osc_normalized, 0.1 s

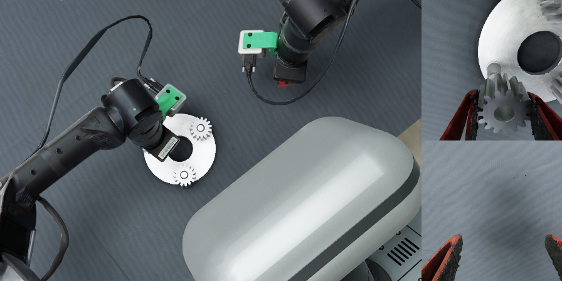R 313 -237 99, 5 5 -100, 68 -73 0, 68. L 369 37 60, 0 1 -100, -97 -22 0, 42. Camera 166 62 1037, 13 -11 -98, -64 -77 0

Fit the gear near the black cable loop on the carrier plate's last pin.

[0.000, 0.000, 0.000, 0.000, 0.000, 0.000, -0.48, 0.000, 0.004, -0.004, 0.000, 0.000, 0.000, 0.49]
